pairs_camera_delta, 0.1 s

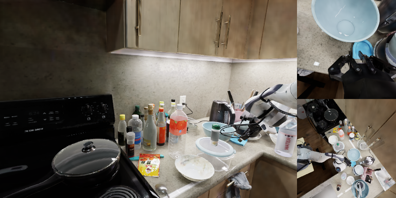R 616 266 962, -30 74 60, 69 -26 68, 36. Camera 490, 2 -98 -20

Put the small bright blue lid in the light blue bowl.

position x=+4 y=+10 z=+13 rotation rx=+0.3 ry=+1.3 rz=+0.7
